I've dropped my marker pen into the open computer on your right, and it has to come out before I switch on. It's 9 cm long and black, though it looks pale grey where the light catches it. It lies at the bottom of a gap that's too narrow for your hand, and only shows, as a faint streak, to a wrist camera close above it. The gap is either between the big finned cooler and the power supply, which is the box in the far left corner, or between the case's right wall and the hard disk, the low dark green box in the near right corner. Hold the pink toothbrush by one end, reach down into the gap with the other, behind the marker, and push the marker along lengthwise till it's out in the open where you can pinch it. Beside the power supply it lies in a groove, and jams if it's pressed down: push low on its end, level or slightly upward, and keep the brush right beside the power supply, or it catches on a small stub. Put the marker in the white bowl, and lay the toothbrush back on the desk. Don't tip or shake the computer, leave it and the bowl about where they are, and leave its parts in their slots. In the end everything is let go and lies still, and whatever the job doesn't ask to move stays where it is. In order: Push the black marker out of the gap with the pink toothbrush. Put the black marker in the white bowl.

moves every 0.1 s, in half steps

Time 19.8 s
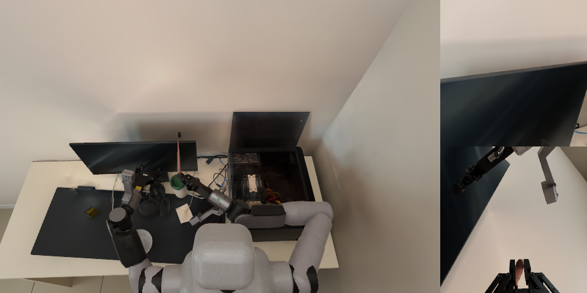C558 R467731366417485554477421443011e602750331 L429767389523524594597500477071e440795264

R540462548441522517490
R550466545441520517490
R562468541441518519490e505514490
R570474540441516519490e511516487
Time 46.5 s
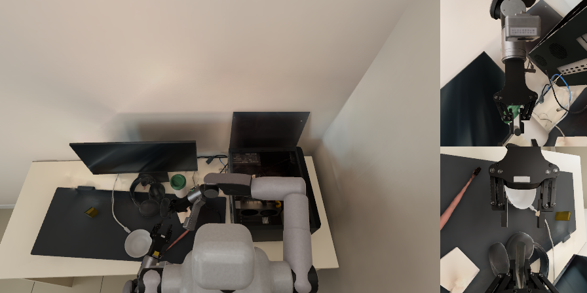C558 R450798350429569486430431519011e573727345 L448795335530496595570568481041e450760207

hold
hold
L509500516
L516498533
L520494541502502498494
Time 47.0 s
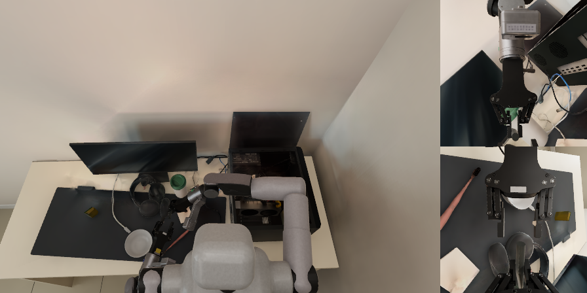C558 R450798349429569486430431519011e572727345 L450795339530497595570568480040e450762208

L516494539500502498494e471520517
L510494531500500500492e469512512
L511494523502502500495
L507496514502502500491
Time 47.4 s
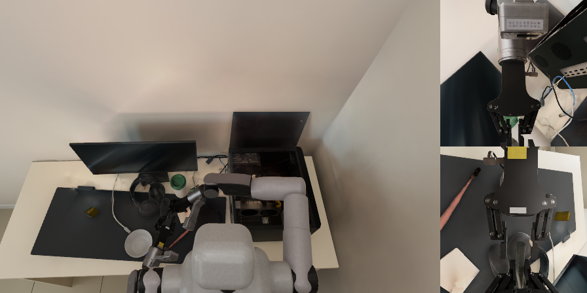C558 R450798349429569486430431519011e572727345 L452795344530497595570568480031e446765210

L502498508500500500493
L500500504500500500488
L500498502500500500491
L500498502500500500495
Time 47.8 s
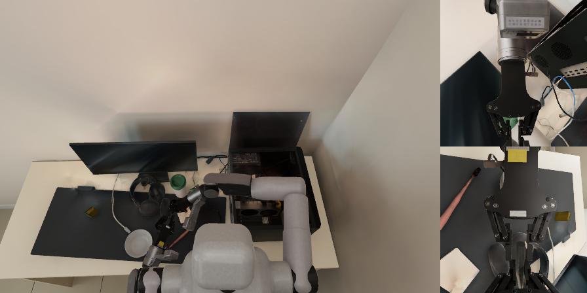C558 R450798349429569486430431519011e572727345 L452795345530497595570568479018e446765211

hold
hold
hold
L500500500502500500482
L500500500502500500482
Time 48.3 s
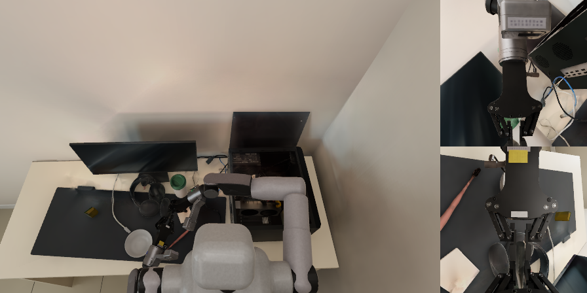C558 R450798349429569486430431519011e572727345 L452794345530497595570568480011e446765211

L500500500500500500490
L500500500500500500490
L502502500500500500490
hold
L500500500
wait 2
R500500502500500500526
R500500502500500500526
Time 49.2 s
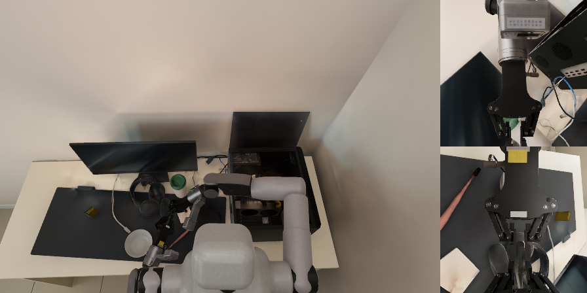C558 R450798349429569486430431519023e572727345 L452794345530497595570568480011e446765211

R500500500500498500521
hold
hold
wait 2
R508494502 L492500492498496496490
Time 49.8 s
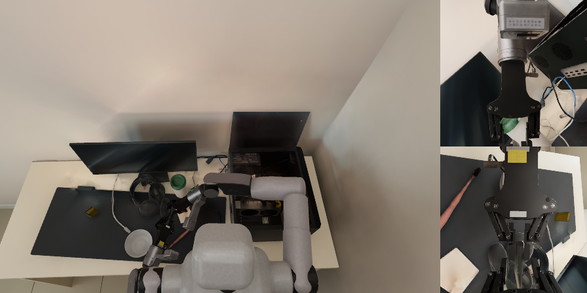C558 R450797349429569485430431519035e573727345 L452795345530497595571568480011e446765210

R514486503 L485502483496494492490
R526474507 L470504468493488484490
R534468508 L458504460491484478490
R539462512 L445510447487478471490e496438468
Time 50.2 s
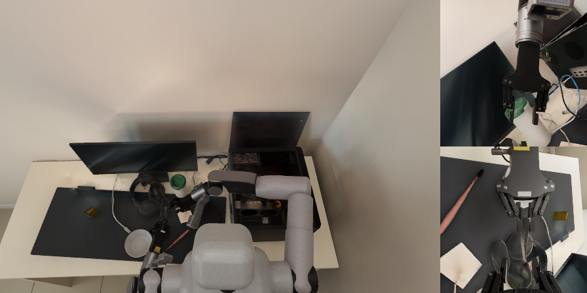C558 R455793350429569485430431519035e577724345 L445795338520497598581556485011e447758207

R542460510 L437512439484476467490e494428468
R539460512 L439518437482478465490
R538462510 L439518439484476467490
R530470510 L441520443484476467490
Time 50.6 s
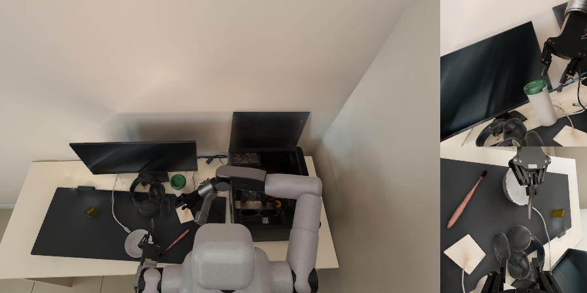C558 R462786352429569485430431519035e584720343 L431798327502505600595532497011e446745201

R522478507 L441522445484476465490
R514486505 L444522451484478467490
R510490503 L448522455484480469490e507456490
R506496500e508508498 L458520466487484475490e516472493
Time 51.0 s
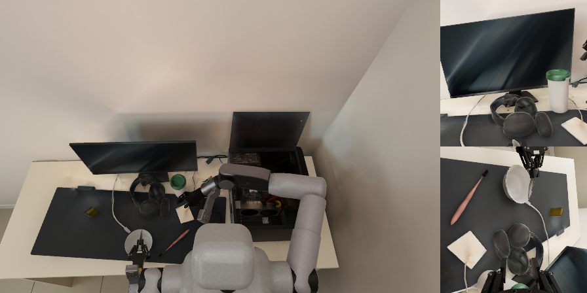C558 R465783352429569485430431518035e587719342 L420802317489517598599509510011e445736199

Re506508498 L461514472491484482490
L475510481493488486490
L485508487495494490490
L494502496e516500499
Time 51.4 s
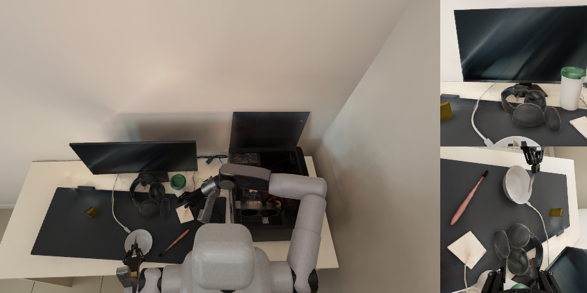C558 R465783352429569485430431518035e588720342 L415804314484522596599500517011e446733199

Le518506497
L496498500
hold
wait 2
L502514504
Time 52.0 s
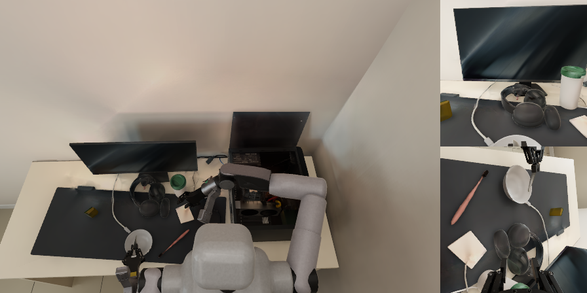C558 R465783352429569485430431519035e588720342 L415805314484522596599500517011e448734199

L503530510
L503544510
L503546510
L502542506e508542508
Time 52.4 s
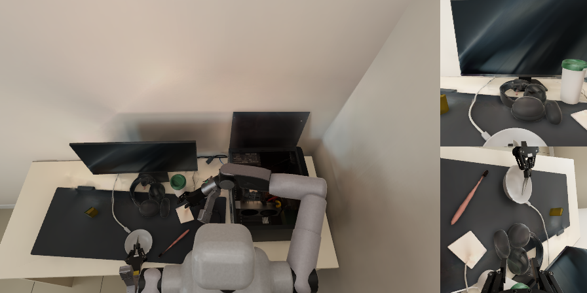C558 R465783352429569485430431519035e588720342 L415812316484522596599500517011e448741200

L502536504e508534508
L500526500
L500516500
L500508500
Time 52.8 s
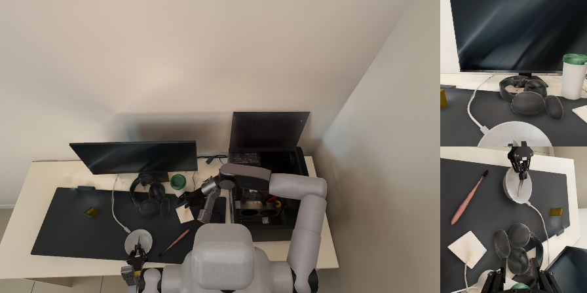C558 R465783352429569485430431519035e588720342 L415816316483522596599500517011e448745201

L502504500
hold
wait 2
L500506498
L500508498
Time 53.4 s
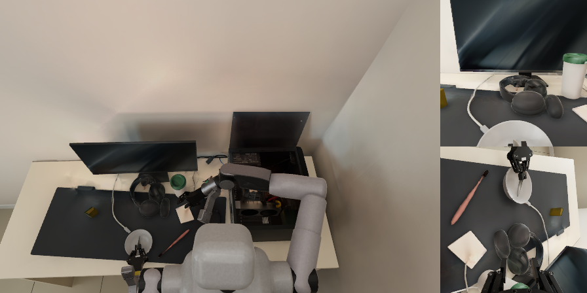C558 R465783352429569485430431519035e588720342 L415817316483522596599500517011e448746201

L502506500500500500518
L502502500500500500518
L500500500500500500514
hold
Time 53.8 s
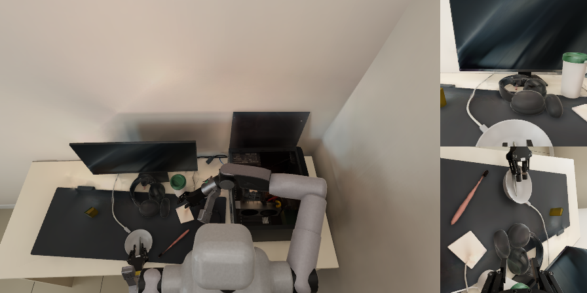C558 R465783352429569485430431519035e588720342 L416818316484522596599500517027e448746201

hold
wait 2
L500488498
L500476498
L500458498
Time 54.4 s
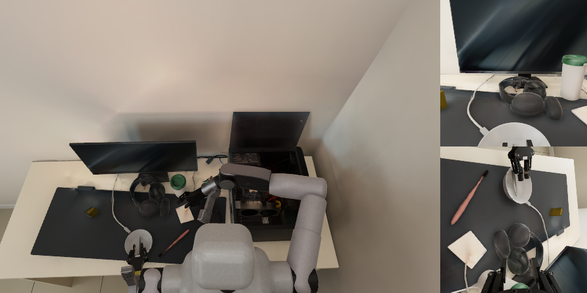C558 R465783352429569485430431519035e588720342 L416814316484522596599500517027e449744200

L500446496
L500438498500500500507
L500436500500500500507
L500442502500500500511
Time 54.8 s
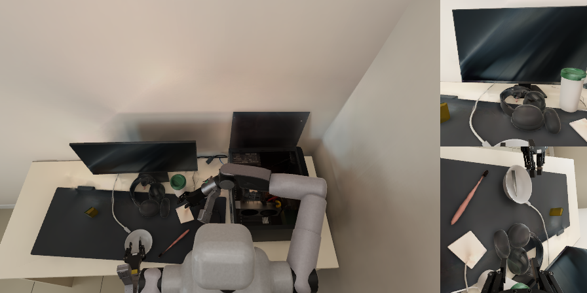C558 R465783352429569485430431519035e588720342 L415802316483522596598499517034e450735198

L500452502498500500507
L502470500e524480495
L502480500e528494497
L498490500
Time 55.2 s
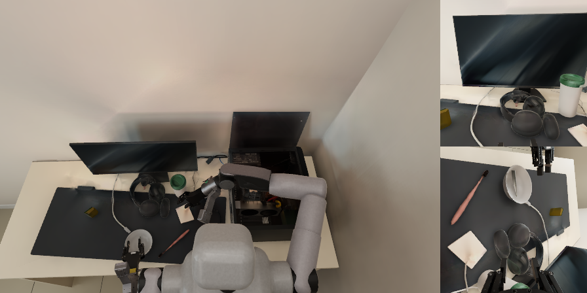C558 R465783352429569485430431519035e588720342 L416797316483523596598499517040e453730198

L498494502
L500500500
hold
hold
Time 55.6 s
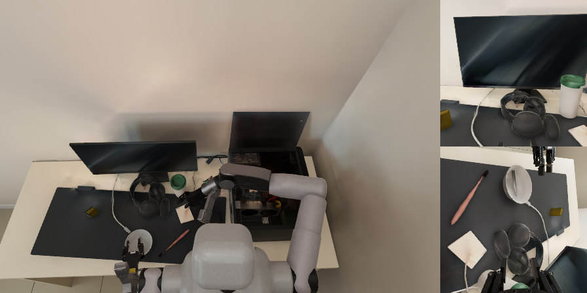C558 R465783352429569485430431519035e588720342 L415797316483523596598500517040e453730198

hold
hold
hold
hold
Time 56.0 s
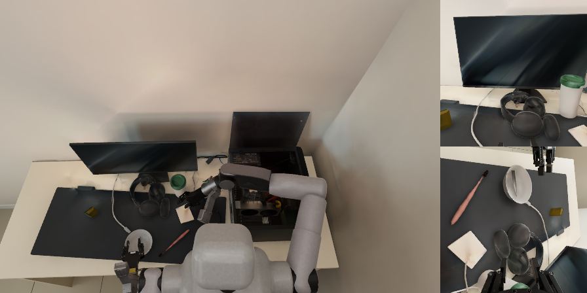C558 R465783352429569485430431519035e588720342 L415797316483523596598499517040e453730198

hold
hold
hold
hold
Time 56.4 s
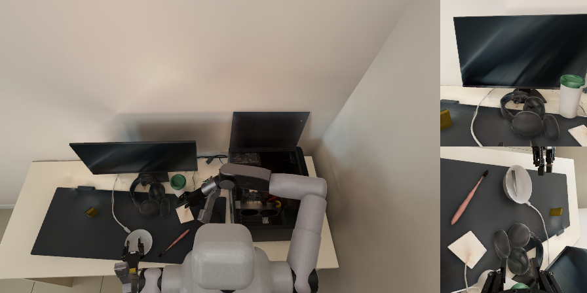C558 R465783352429569485430431519035e588720342 L416797316483523596598499517040e453730198

done
